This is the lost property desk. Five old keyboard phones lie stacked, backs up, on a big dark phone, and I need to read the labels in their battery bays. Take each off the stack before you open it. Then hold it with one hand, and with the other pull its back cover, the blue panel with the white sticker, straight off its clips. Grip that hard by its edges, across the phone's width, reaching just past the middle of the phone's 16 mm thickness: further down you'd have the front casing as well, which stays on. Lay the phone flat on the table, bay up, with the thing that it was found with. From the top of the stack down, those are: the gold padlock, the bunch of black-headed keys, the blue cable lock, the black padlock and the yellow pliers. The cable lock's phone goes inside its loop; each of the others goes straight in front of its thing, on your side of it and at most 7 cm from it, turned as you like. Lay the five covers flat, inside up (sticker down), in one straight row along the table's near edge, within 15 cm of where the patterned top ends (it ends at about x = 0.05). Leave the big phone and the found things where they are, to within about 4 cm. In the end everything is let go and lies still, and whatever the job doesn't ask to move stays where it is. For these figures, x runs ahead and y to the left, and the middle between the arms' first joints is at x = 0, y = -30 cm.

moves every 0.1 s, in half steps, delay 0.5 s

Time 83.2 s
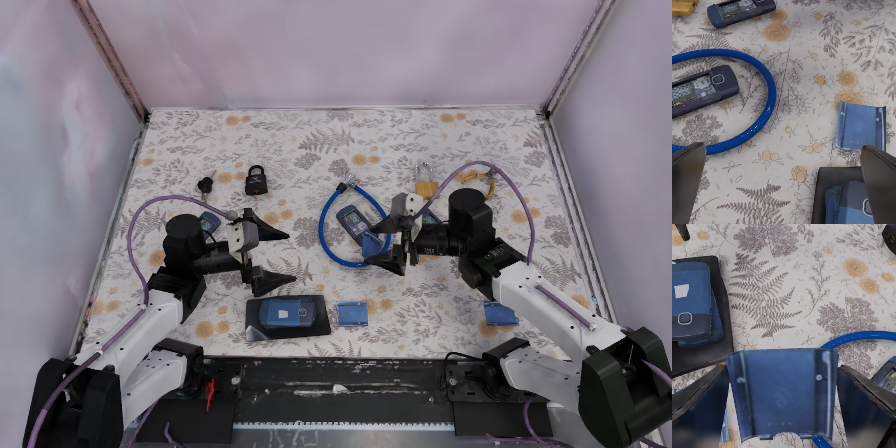C560 R512689350405524520519494598058 L473697347598511519518508402084

R648606429467462414490 L458564436486514531500
R609594445473468439490 L473542457492512521500
R574578461482476460490 L482524473495508513500
R541568472489486478490 L493508483499506506500
R527562478492492489490 L496502489
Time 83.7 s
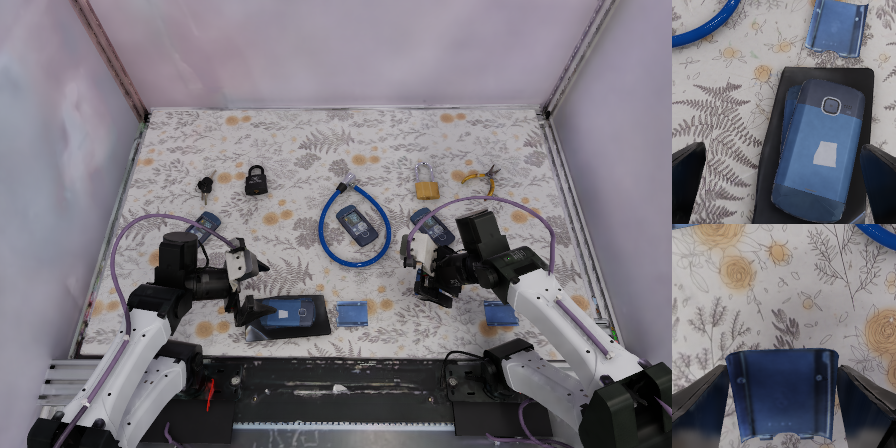C560 R539715340438576519521492597058 L463711336591536520520503402084

R514546489496498495490 L497500492
R510534494 L499498493
R507522495 L498498495
R507518490 L499496497
R507516486494502499490 L500496500
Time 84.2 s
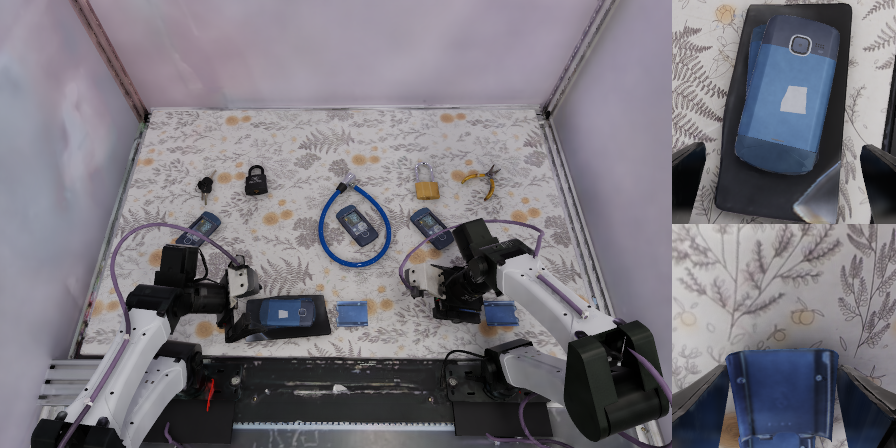C560 R554731333464593500504501600058 L459718330587547514515501401084

R509516482492502498490 L501494503
R509516482492502498490 L503494504
R508514484492502498490 L502494505
R505508489 L501494503
R503502495 L501496503
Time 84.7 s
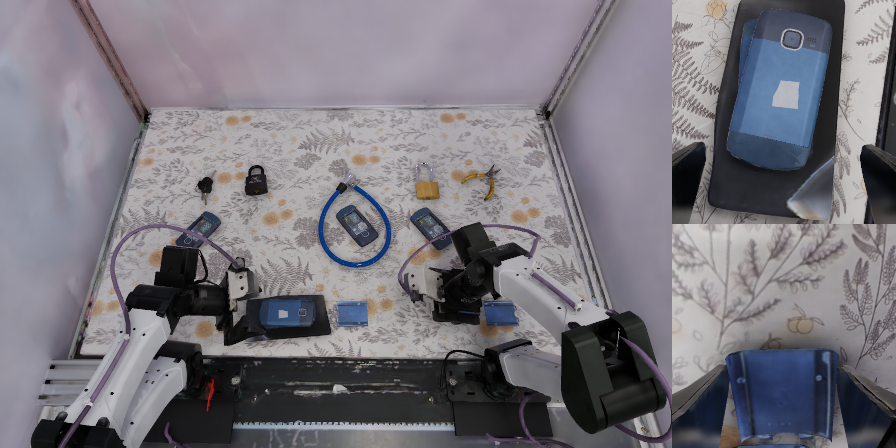C560 R554734334465594501502499600058 L459719329587548512514500401084

R499500497
hold
hold
hold
hold
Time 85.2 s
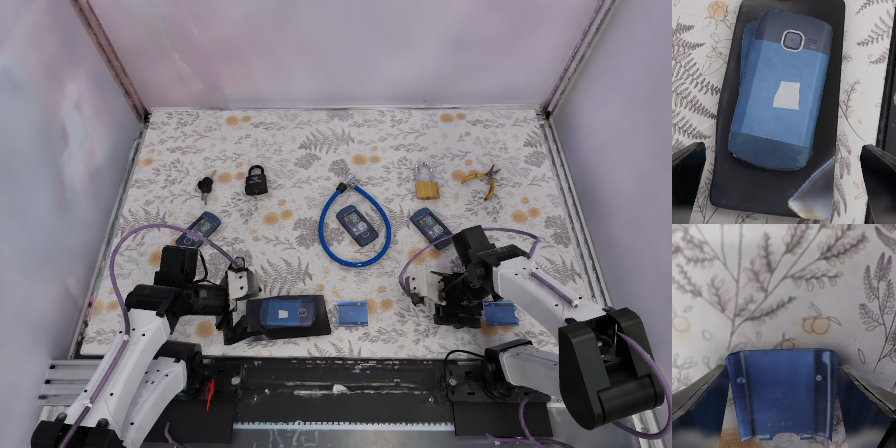C560 R556736332466594499503502600058 L459718329587547513514501401084

R499492497500500500528 L502500501500504500500
R499484497500500500528 L501500503500508500500
R498460499500502500526 L501504507502516501500
R499436502 L503508508502526501500
R498420508 L504522505504532502500
R497416510 L506532501505536498500
R499438502 L505538498508530497500
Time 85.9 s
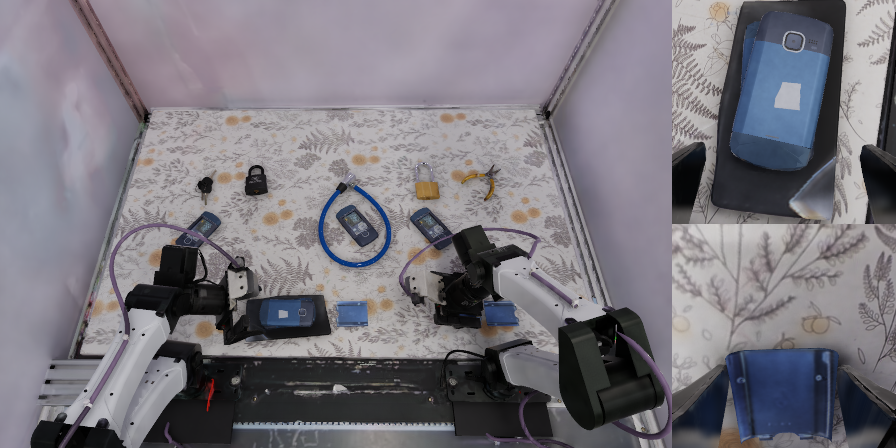C560 R556736332466594499503503600071 L459718329587548513514501401084

R500458496 L506534496510522494500
R500474496 L507522499511514492500
R500480500 L508518497509508491500
R496480507 L507516490504506493500
R496480512505500503500 L506510488501504494500
